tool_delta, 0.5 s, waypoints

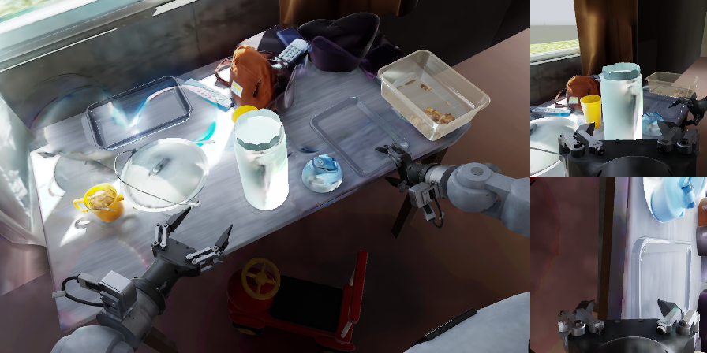R 248 883 619, -42 60 68, -32 -80 50, 90. L -150 627 335, 43 27 86, 90 0 -44, 89. Camera 857, -6 83 56, 100 8 0

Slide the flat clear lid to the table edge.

R501473477502500500500 L500500500500500500501
